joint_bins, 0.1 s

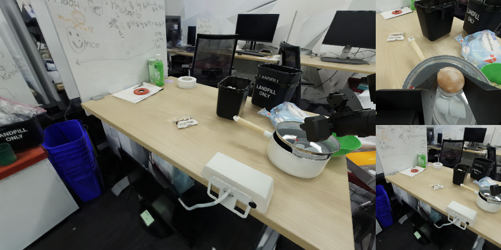R joints -4 93 50 10 0 0, 453 -31 142, 83 -6 -55, -7 -100 0, 31. Camera 223 467 395, 77 -34 -54, -39 -92 2

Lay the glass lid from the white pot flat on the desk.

132 125 136 117 126 127 0
